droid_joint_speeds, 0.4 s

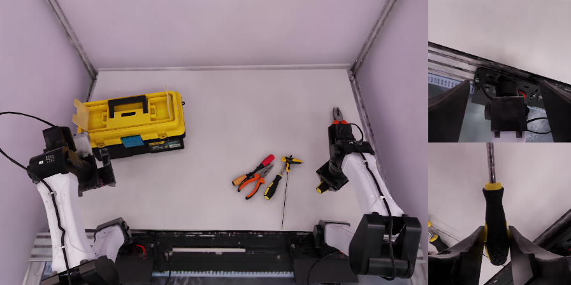R joints -4 67 44 -58 15 49, 182 -339 91, 14 -27 -95, -82 -58 4, 31. L joints 22 53 62 -80 1 4, 131 360 196, 32 10 -94, 31 -95 0, 88. Camera -172 -7 975, 50 3 -87, 1 -100 -3

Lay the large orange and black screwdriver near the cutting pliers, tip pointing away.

[0.14, 0.93, 0.73, 0.37, -0.28, -0.93, 1.00, 0.00, 0.00, 0.00, 0.00, 0.00, 0.00, 0.00]
